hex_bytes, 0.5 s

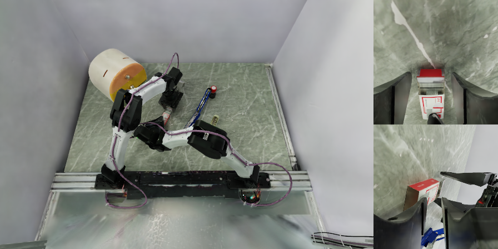R -129 901 498, -15 44 88, -9 -90 44, 21. L -85 916 581, 9 98 20, 91 1 -42, 51. Camera 936, 1 89 46, 100 -1 0

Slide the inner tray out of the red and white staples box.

800800800800800800C067F680380A7FE8017FB798
